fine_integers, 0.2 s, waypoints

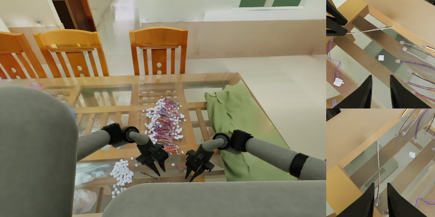R 290 -43 30, -52 48 -71, 67 74 1, 16. L 314 66 41, -52 -46 -72, -66 75 0, 23. Base. Camera 63 58 654, 69 -1 -73, -2 -100 0
29033,-4279,3023,-8518,-22287,-3597,1609,31391,6551,4071,8458,-22417,3431,2254,0,0,0

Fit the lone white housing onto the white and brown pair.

29045,-4285,3024,-8511,-22296,-3596,1574,30736,6139,3521,8271,-22471,3304,2400,-4,10,3
